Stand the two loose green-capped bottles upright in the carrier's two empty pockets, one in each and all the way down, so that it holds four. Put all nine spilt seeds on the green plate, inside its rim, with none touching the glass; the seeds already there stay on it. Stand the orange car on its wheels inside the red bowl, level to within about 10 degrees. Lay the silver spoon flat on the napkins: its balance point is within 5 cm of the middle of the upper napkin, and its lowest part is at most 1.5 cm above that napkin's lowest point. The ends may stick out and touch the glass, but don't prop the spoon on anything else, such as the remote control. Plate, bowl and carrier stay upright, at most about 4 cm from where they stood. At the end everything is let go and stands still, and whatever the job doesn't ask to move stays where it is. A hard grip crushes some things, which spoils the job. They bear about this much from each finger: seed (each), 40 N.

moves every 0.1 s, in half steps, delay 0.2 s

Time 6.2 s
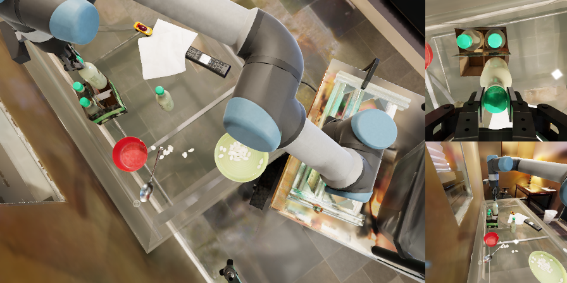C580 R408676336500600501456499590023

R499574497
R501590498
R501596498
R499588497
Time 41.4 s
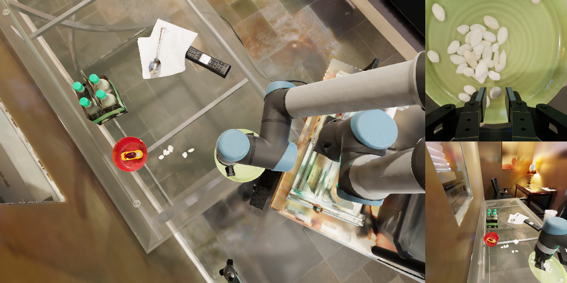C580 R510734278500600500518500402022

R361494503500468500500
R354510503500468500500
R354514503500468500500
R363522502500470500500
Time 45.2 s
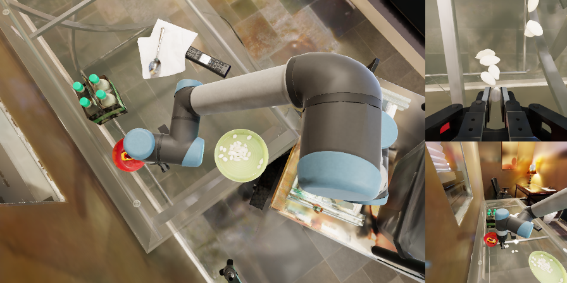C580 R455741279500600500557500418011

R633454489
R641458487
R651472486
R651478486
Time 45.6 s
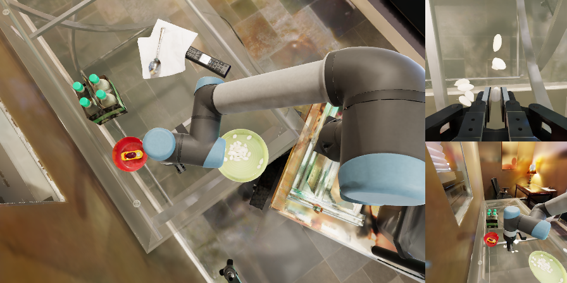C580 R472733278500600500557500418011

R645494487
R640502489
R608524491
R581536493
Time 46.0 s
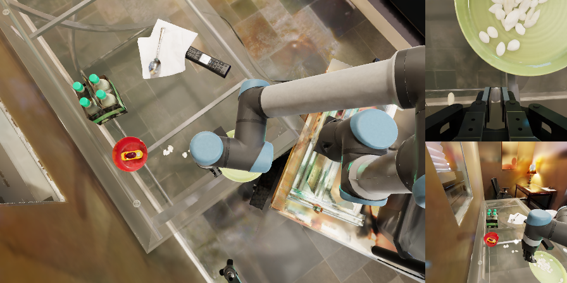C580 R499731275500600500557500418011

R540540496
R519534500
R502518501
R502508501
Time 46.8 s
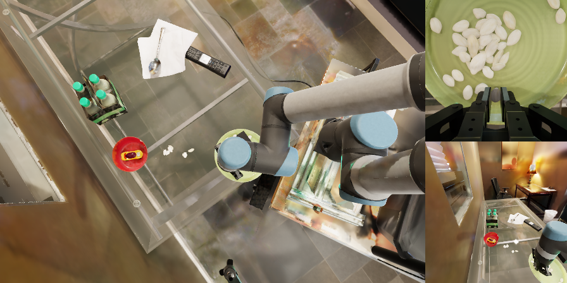C580 R513738274500600500557500418011

R497488501500504500517
R493474500500506500507
R455462508500520500500
R421458515500530500500
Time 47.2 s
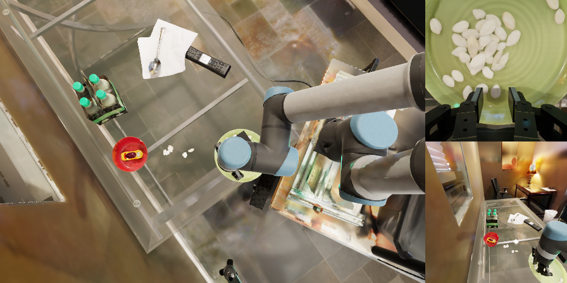C580 R513736274500600500555500417029

R383472523500542500500
R373486524500544500500
R373508524500542500500
R386518522500540500500
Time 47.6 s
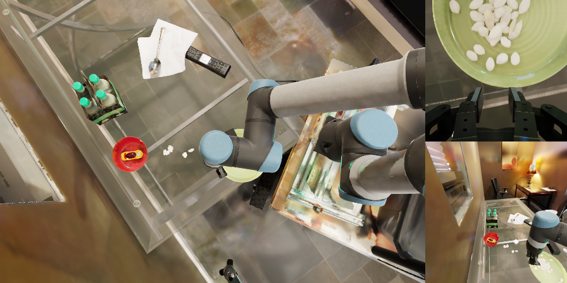C580 R499731277500600500539500408029

R413530517500528500500
R431532514500520500500
R457528509500508500500
R471520506
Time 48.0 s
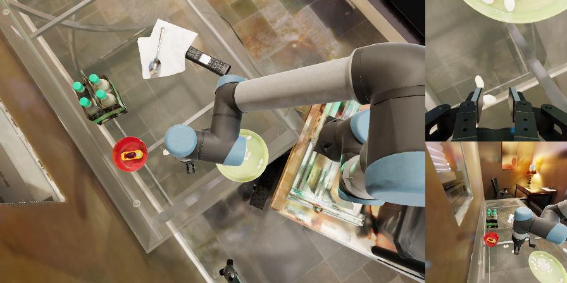C580 R480735280500600500518500402029

R486510503
R492502502
R496500500
R496498500
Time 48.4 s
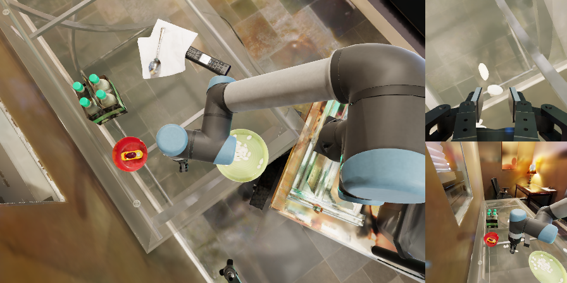C580 R475738281500600500516500401029

R496498500
R496498500
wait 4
R503510499500496500500
R504518500500492500500
R504520500500494500500
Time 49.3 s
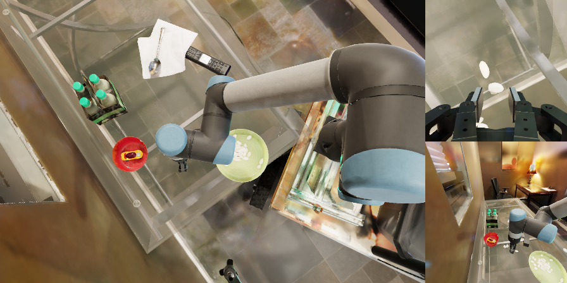C580 R475738281500600500515500401029

R503516499
R503512499
R504510500
R505506499
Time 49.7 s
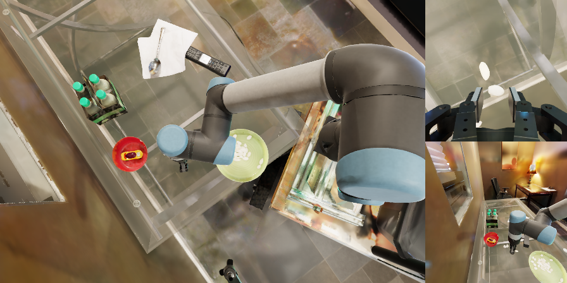C580 R475740281499600500518500402029

R505504499
R505504499
R504504500
R504504500
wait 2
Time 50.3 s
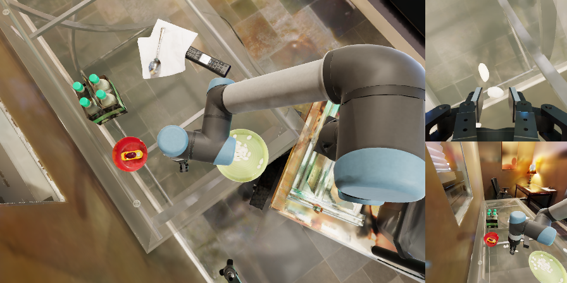C580 R475741281500600500518500402029

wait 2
R500500500500500500488
R500500500500500500488
R500500500500500500488
hold
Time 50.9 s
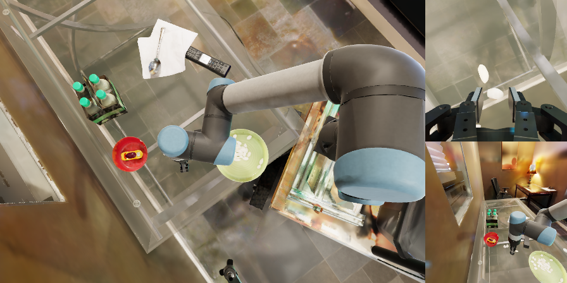C580 R475741281500600500518500402018

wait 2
R505486499
R508474498
R548460487
R582456477
R621460466
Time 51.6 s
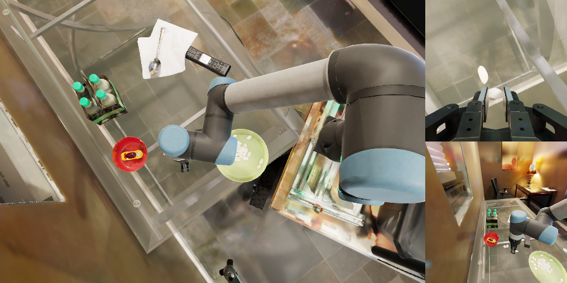C580 R478738281500600500518500402017

R630466462
R633482461
R625492463
R598512473
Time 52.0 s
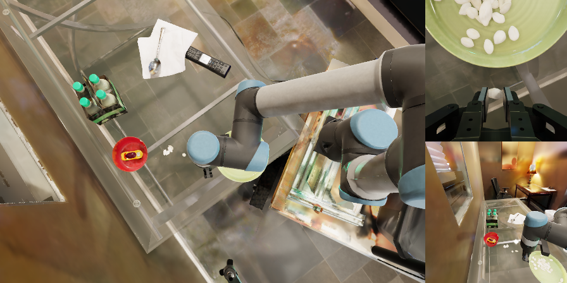C580 R498733275500600500518500402017

R576524478
R538528488
R517526491
R499514497
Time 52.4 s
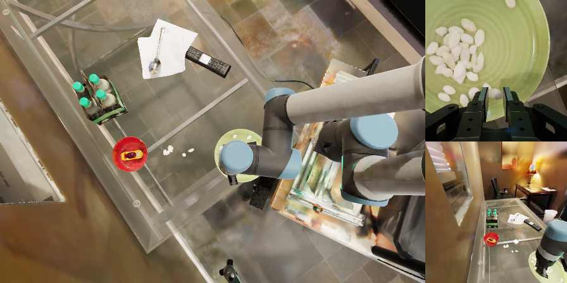C580 R515736271500600500518500402017

R501506498
hold
hold
hold
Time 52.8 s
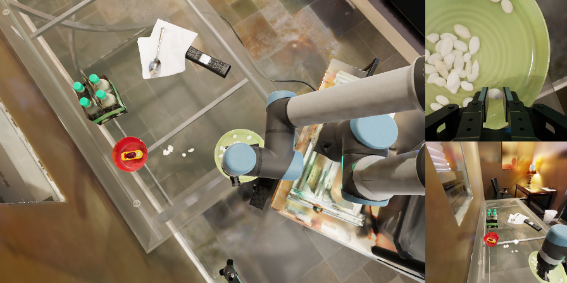C580 R516738270500600500518500402017

hold
R499498497500500500507
R498498499500500500507
R496486500500498500506
R491472504
R458460519500490500500
R427458533500486500500
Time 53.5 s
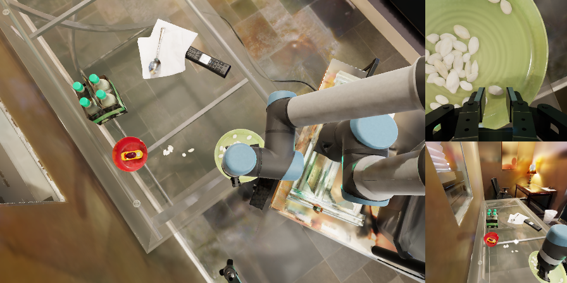C580 R516737270500600500519500402024

R391472549502480501500
R382486553502480501500
R384508554500480500500
R396520549500482500500
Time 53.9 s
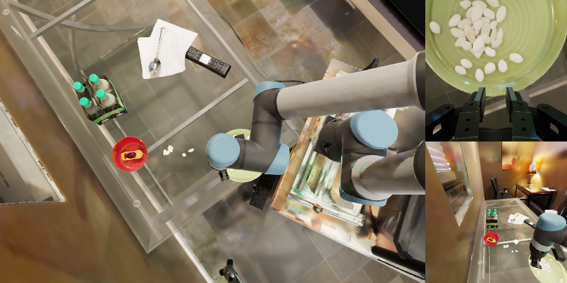C580 R500731277500600500529500404024

R421532539500488500500
R438534530500492500500
R461526518
R473520514
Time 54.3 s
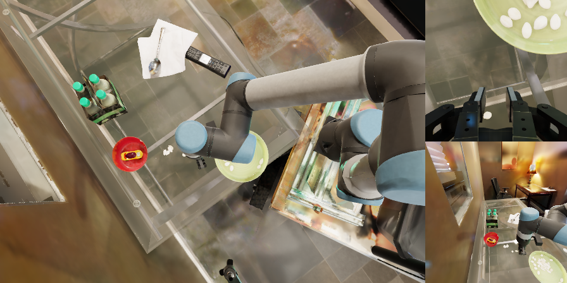C580 R486735284500600500537500407024

R486510508
R491504507
R495500504
R496500502
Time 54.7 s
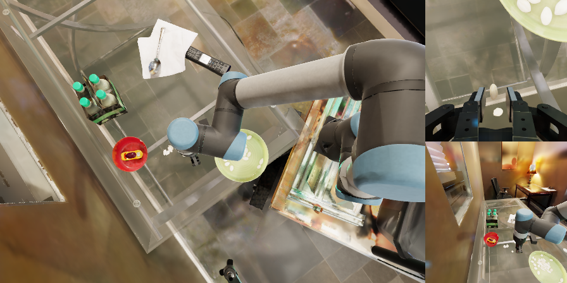C580 R482738285500600500538500408024

R496500502
R496500502
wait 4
R500508500
R500518500
R500520500
R502518501
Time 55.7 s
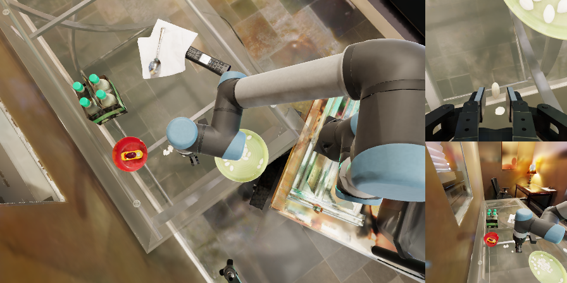C580 R481738286500600500538500408024

R503510499
R504508500
R505504499
R505504499
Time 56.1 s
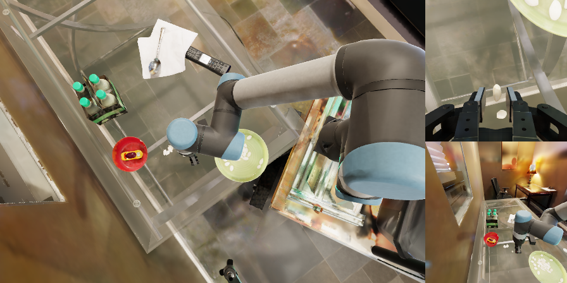C580 R481741286500600500538500408024

R504504498
R504504498
R504502498
hold
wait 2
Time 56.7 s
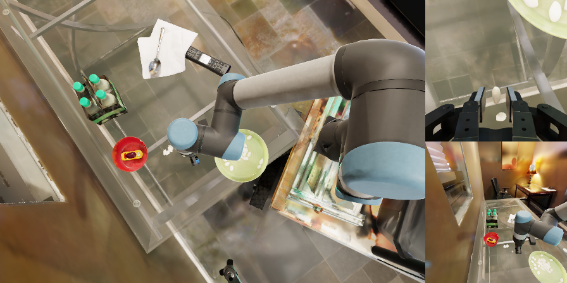C580 R481741286500600500538500408024

hold
R500498500500500500485
R500500500500500500485
R500500500500500500485
hold
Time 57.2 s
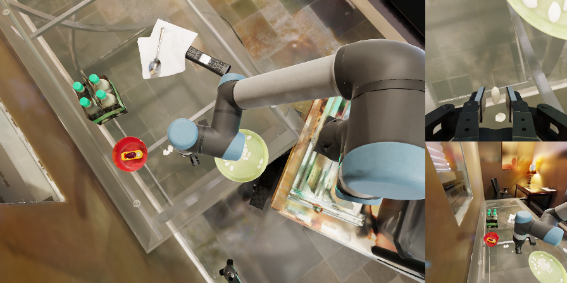C580 R481741286500600500538500408010

hold
hold
R503484499500502500500
R507468497500506500500
R546454481500518500500
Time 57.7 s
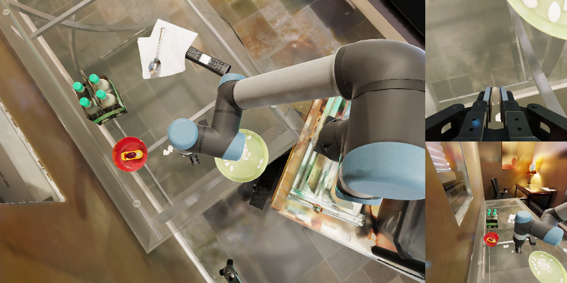C580 R481741286500600500538500408009

R582452468500528500500
R621464454500538500500
R629478449500540500500
R630498447500540500500
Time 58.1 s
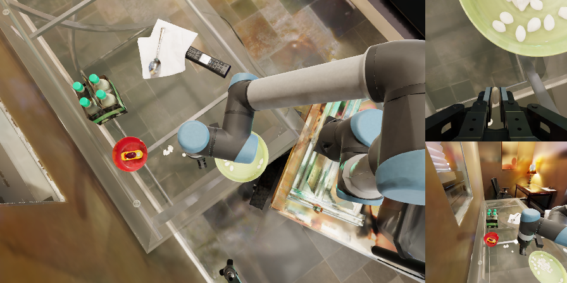C580 R491734282500600500527500404009

R622506452502538501500
R598516461501526503500
R580522469499518502500
R541524483500506500500
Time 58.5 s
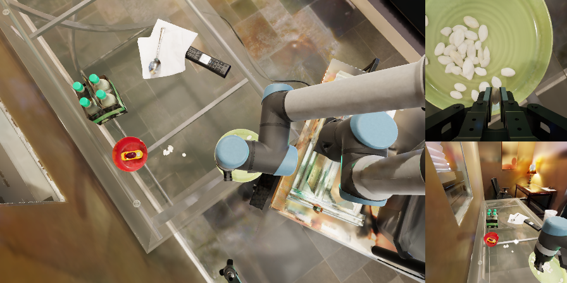C580 R514734273500600500503500400009

R521524492
R503514499
R502508501
hold
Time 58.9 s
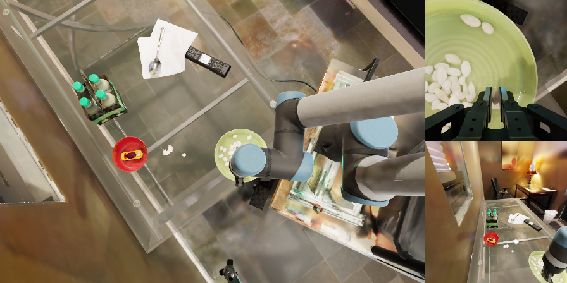C580 R522738270500600500498500400009

hold
R500500500500500500512
R500500500500500500512
R495484501500502500511
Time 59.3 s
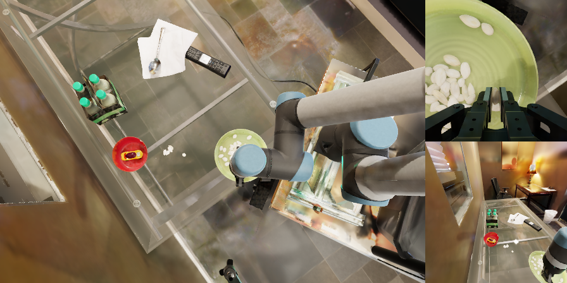C580 R522738270500600500498500400009

R491468504500506500500
R445460514500514500500
R404464524499522502500
R363484534499528502500
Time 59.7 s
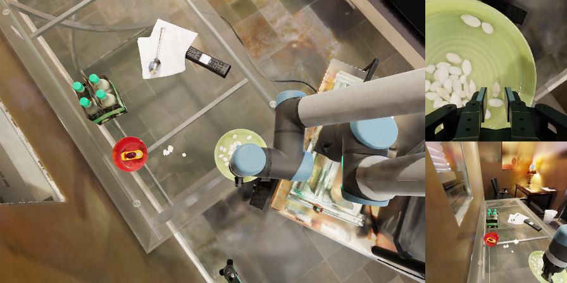C580 R521735270500600500496500400020

R356500537500530500500
R356518537500528500500
R362522536500528500500
R388526531500522500500
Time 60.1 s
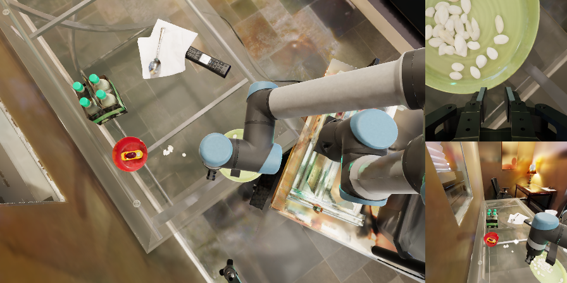C580 R498733276500600500480500402020

R405522527500516500500
R440516518500506500500
R458512512
R482506506
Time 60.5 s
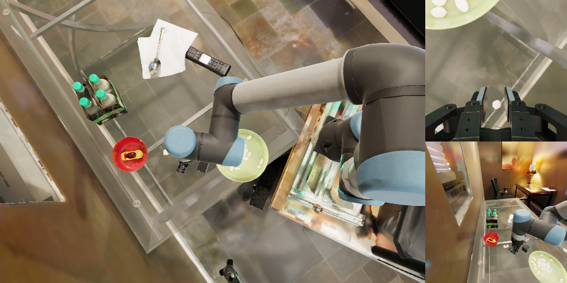C580 R479737281500600500468500405020

R490502505
R496498502
R496498502
hold
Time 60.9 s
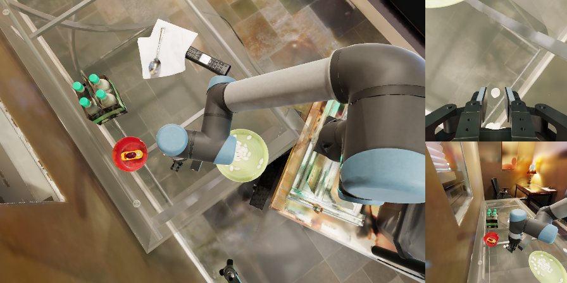C580 R475738282500600500467500405020

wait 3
R500510500500504500500
R500518500500508500500
R500520500500508500500
R501516498
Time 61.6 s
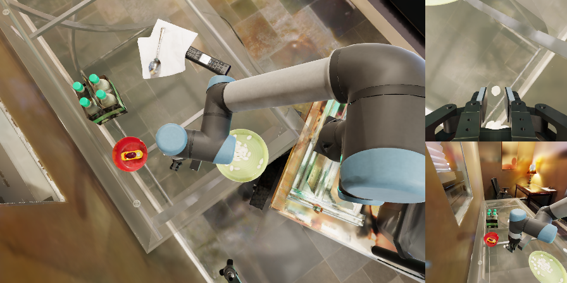C580 R475739282500600500466500406020

R503512499
R503508499
R503506499
R504504498
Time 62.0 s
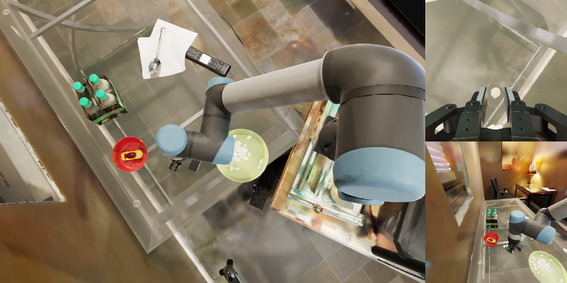C580 R475741282500600500464500407020

R503502499
hold
hold
R503500499500500500489
R503500499500500500489
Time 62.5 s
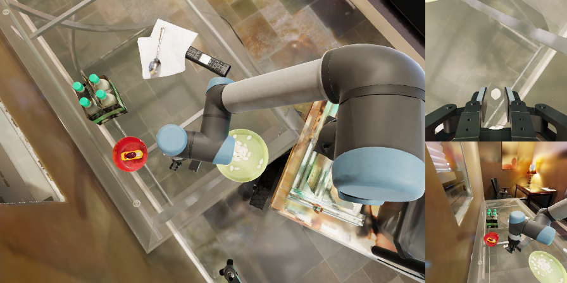C580 R475741282500600500464500407020

R501500498500500500490
hold
hold
hold
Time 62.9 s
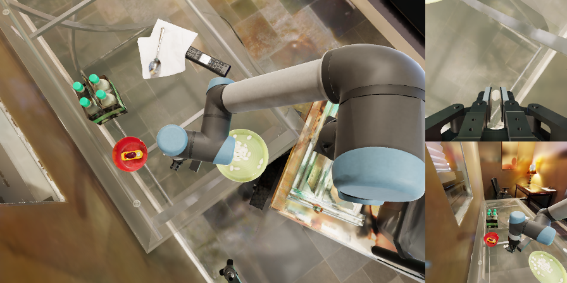C580 R475741282500600500464500407010

R503486499
R505472499
R545458492
R579456485
R619464476
R628474474
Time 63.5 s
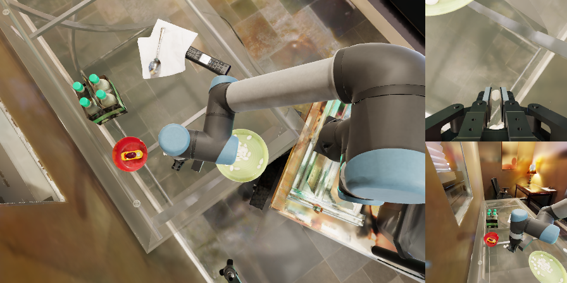C580 R479737281500600500464500407010

R639490471
R638496473
R629504475
R618508478
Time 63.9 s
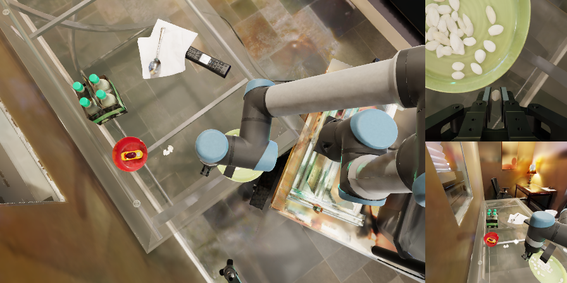C580 R503733276500600500464500407010

R593516481
R575522484
R540524491
R521522496
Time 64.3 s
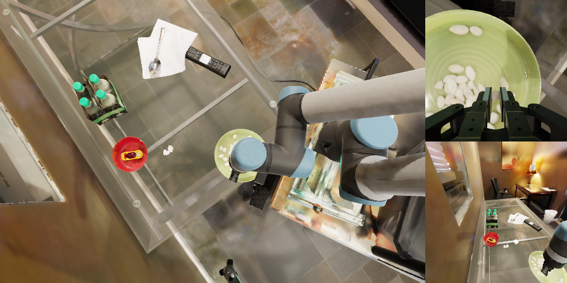C580 R524735272500600500464500407010

R503514499
R503508499
hold
hold
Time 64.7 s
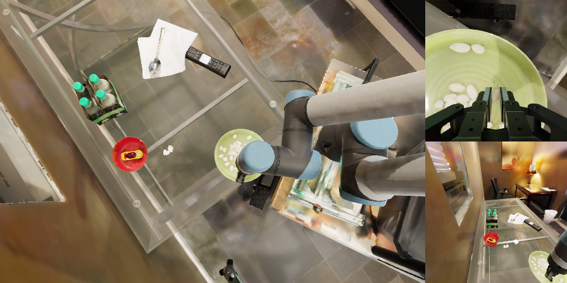C580 R526738272500600500464500407010

hold
R501502498500500500520
R501500498500500500520
R496488500500500500520
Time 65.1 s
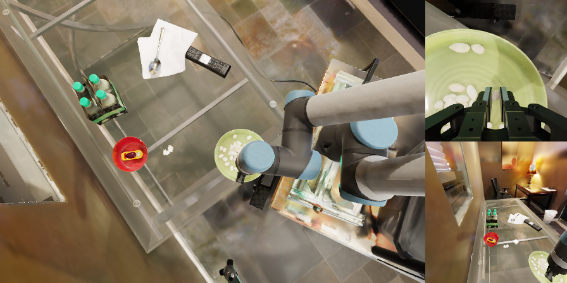C580 R526738272500600500464500407010

R492478502500498500508
R450472510500492500500
R411474516500488500500
R369482524500484500500
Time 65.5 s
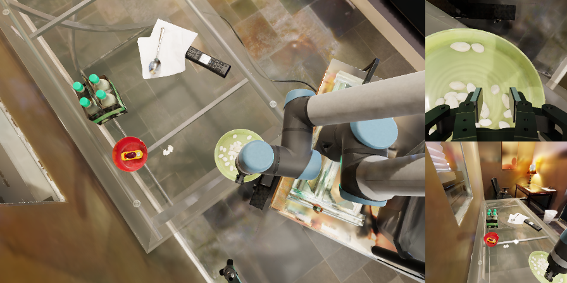C580 R525735272500600500465500406030

R361490526500484500500
R354498526500482500500
R354502526500482500500
R352508528502482501500
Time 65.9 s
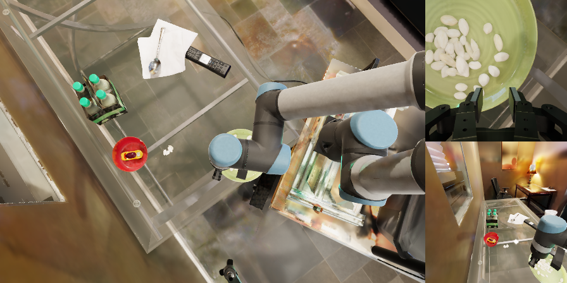C580 R504733275500600500474500404030

R352510528502482501500
R362512527500484500500
R371514525500484500500
R396516521500490500500
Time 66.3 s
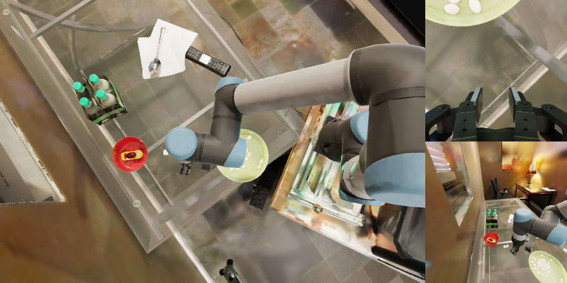C580 R478735280500600500485500401030

R411514519
R443510513
R459506510
R482502506
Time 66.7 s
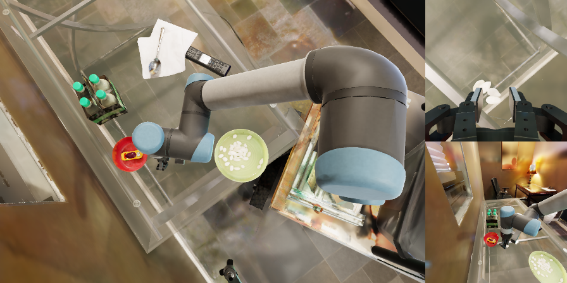C580 R459738283500600500491500400030

R491500504
R498500503
R498498503
R498498503
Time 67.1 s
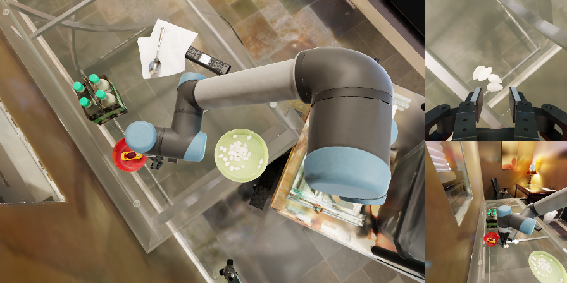C580 R457738284500600500491500400030

R498498503
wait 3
R498508499500496500500
R500516500500492500500
R500520500500492500500
R501516498
R501512498
R503510499
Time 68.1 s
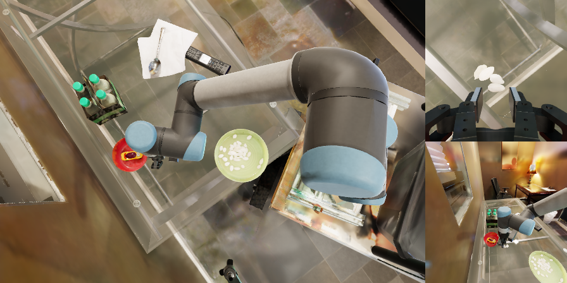C580 R456740284500600500494500400030

R504506498
R504504498
R504504498
R504504498
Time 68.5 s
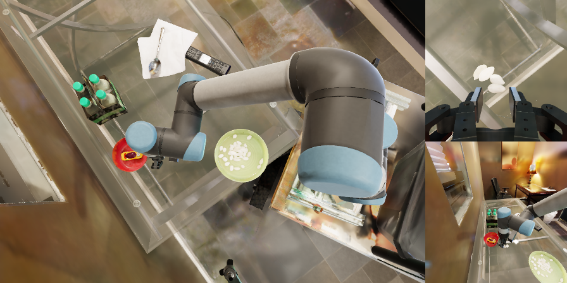C580 R456741284500600500494500400030

R501502498
R501502498
hold
R501500498500500500488
R500500500500500500488
R500500500500500500488
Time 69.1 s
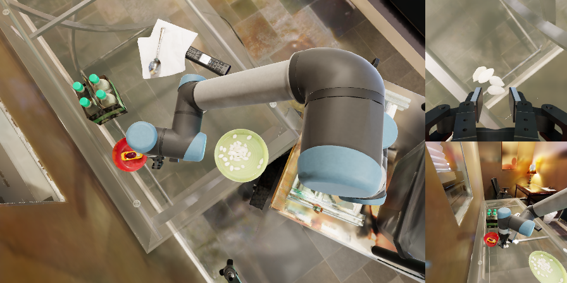C580 R456741284500600500494500400030

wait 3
R504486500500498500500
R510472499
R552460499500488500500
R592458499499482502500
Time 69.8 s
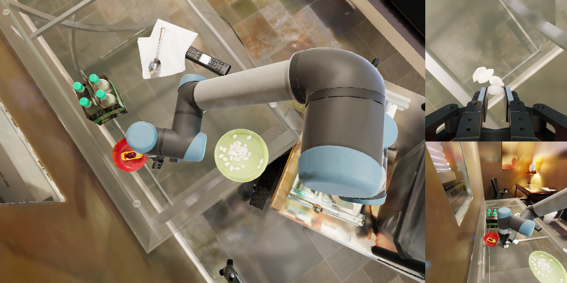C580 R457740284500600500495500400018

R630464494499474502500
R638470492499474502500
R644482482500472500500
R644486477500472500500
